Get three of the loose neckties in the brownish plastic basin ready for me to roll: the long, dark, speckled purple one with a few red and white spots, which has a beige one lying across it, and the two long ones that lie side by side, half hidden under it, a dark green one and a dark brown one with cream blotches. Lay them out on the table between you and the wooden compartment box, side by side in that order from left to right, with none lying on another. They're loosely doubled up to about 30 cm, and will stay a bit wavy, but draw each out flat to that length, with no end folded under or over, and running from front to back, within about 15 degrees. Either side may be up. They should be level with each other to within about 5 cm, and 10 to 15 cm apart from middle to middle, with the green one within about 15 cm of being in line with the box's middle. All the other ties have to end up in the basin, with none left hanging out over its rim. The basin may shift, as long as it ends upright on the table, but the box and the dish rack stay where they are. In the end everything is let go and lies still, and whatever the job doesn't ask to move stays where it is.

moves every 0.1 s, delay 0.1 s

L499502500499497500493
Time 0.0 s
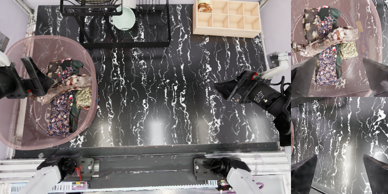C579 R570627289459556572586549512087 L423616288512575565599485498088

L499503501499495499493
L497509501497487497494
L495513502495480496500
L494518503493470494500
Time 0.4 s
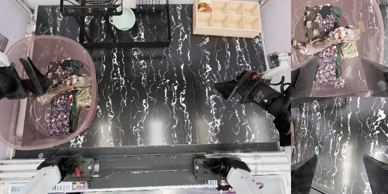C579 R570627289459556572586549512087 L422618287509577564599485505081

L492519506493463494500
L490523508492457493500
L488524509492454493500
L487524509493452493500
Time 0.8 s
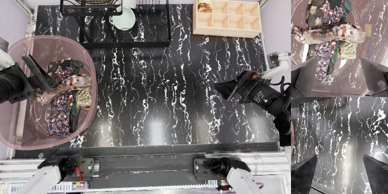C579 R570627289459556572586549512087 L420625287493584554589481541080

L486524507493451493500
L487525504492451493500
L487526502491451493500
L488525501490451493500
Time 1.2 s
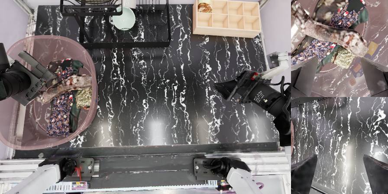C579 R570627289459556572586549512087 L417633289479589541566481573080

L489521502491451494500
L489516503492452495500
L488514503493452496500
L488513501493455496500
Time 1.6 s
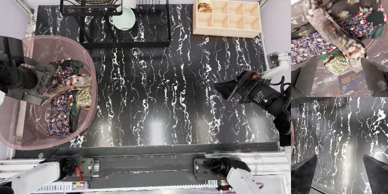C579 R570627289459556572586549512087 L415642290473594519528489595080

L489513499493458497500
L489510498493463497500
L490508497493467498500
L492505498494473498500
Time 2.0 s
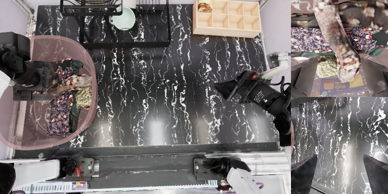C579 R570627289459556572586549512087 L413649292474596501487496599080

L494504497495477498500
L496501496496483499500
L498499496497487499500
L499497496497492499500
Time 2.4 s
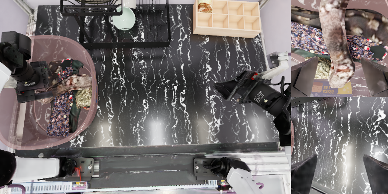C579 R570627289459556572586549512087 L412651292475597494471499596080

L499496497498495499500
L499496497498496499500
L499495497498497499500
L499495497498498499500
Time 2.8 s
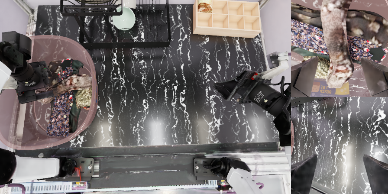C579 R570627289459556572586549512087 L412651292476597492467499594080

L499496497
L500498497
L500500497
hold
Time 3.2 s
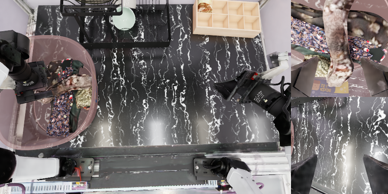C579 R570627289459556572586549512087 L411650291476597491466501594080

hold
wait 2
L499504500500497501500
L499509498500494501500
L498519497500492501500
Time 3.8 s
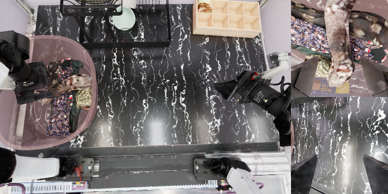C579 R570627289459556572586549512087 L411650291477597490465501594080

L498529496500492500500
L499536496500494500500
L499538498500496500500
L500530502
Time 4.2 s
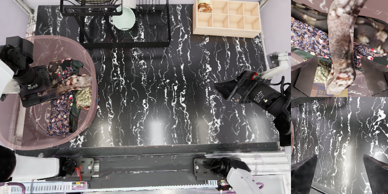C579 R570627289459556572586549512087 L411657289477597487459503591080

L500524503
L500515503
L500510501
L500508499
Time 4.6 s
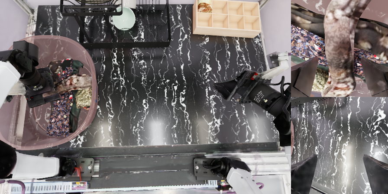C579 R570627289459556572586549512087 L411662290477597488458501591080

L501508497
L501508497
L501506496
L500503499
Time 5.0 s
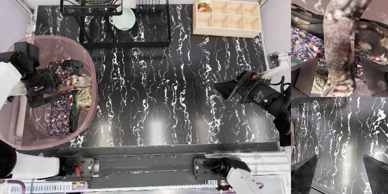C579 R570627289459556572586549512087 L411663290477597488458502591080

hold
L500501500500500500460
L500501500500500500460
L500501500500500501460
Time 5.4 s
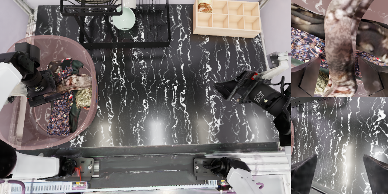C579 R570627289459556572586549512087 L411664289478597487457502590060

L500500500500500501460
L500500500500500501460
L499500500500500500460
hold
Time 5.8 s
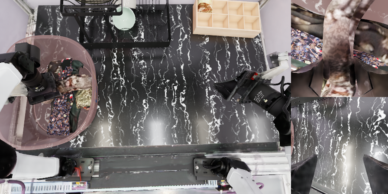C579 R570627289459556572586549512087 L411664289478597488457502590050

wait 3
L500494500501503501490
L500488500501506501490
L500471501503514501490
L499454501505521501490
L495432500507531502490
L492415499510539503490
L488426493507544504490
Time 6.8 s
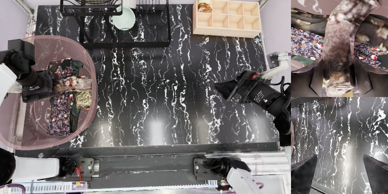C579 R570627289459556572586549512087 L410652291476597498477496597050

L485445486501547505490
L485468482496549507490
L485479484494551508490
L483481487495552508490
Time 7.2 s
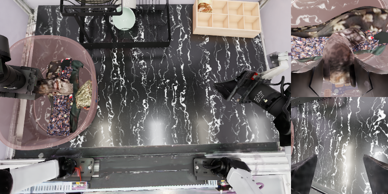C579 R570627289459556572586549512087 L406642286474596506518498598050

L481481489498552508490
L480485489498551508490
L480489490499552508490
L482492492499552508490
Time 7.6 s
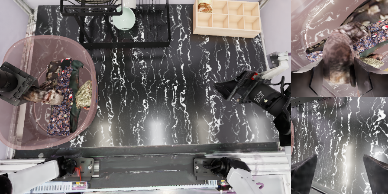C579 R570627289459556572586549512087 L401640282473596511554505584050

L483494495500551508490
L485495498501549508490
L487496501501546507490
L484507502502541508490
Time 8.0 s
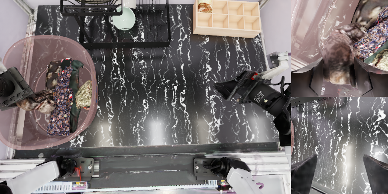C579 R570627289459556572586549512087 L396641277476596517583512554050

L481517502503537509490
L483529503504532510490
L486531509506528510490
L489526517508524510490
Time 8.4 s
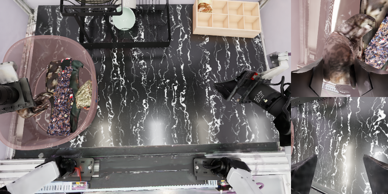C579 R570627289459556572586549512087 L392653271477596518596519522050

L490519521510520509490
L491509523511516507490
L493504521510512506460
L494496520509509504477
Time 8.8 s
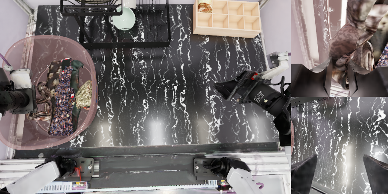C579 R570627289459556572586549512087 L391661272475594522597523510023

L496492518508506503478
L498492515507505502479
L499492513506504501490
L499492512506504501490
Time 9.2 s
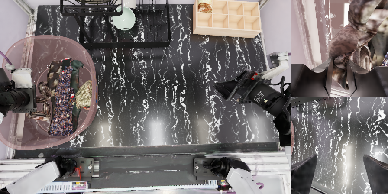C579 R570627289459556572586549512087 L390661274474593525597525507022

L499493511506503501490
L500493511506503501490
L500493509505502500490
L500494505503501500490
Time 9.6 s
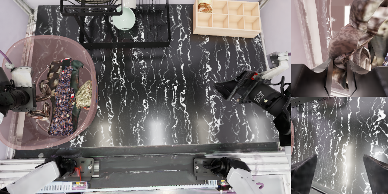C579 R570627289459556572586549512087 L389661275474592528597525505022

L500496503
L500497501
L500498501
L499498501
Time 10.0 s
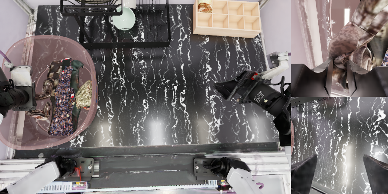C579 R570627289459556572586549512087 L390660276475592530597525505022

L499498501
L499498501
L499498501
L499498501
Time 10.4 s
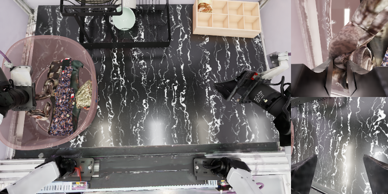C579 R570627289459556572586549512087 L390660276475592530597525505022

L499498501
hold
hold
hold
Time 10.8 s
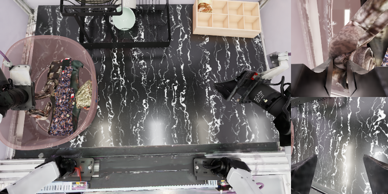C579 R570627289459556572586549512087 L389659277474592531597525505022

L500501498499500500540
L500501498499500500540
L500501498499500500540
L500501498500500500530
